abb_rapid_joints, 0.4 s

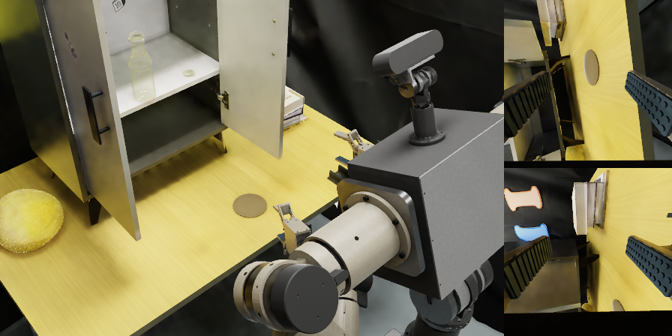R joints 110 -106 49 87 -83 -44 -19, 563 -233 120, 98 -2 -17, -17 0 -98, 76. L joints -75 -112 158 -108 78 45 56, 483 73 72, 85 -35 -39, -36 14 -92, 76. Base. Camera -344 895 1248, 57 -50 -65, -66 -75 0
T_ROB_R: MoveAbsJ [110.0,-106.2,48.6,87.3,-83.4,-44.2,-19.1], vmax, fine, tool0;
T_ROB_R: g_MoveTo 75.6;
T_ROB_L: MoveAbsJ [-74.5,-112.3,157.6,-108.0,77.6,44.8,55.9], vmax, fine, tool0;
T_ROB_L: g_MoveTo 75.6;
Set_base [0.0,0.0,0.0];

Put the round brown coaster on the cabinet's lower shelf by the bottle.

Set_base [18.8,-5.2,0.2];
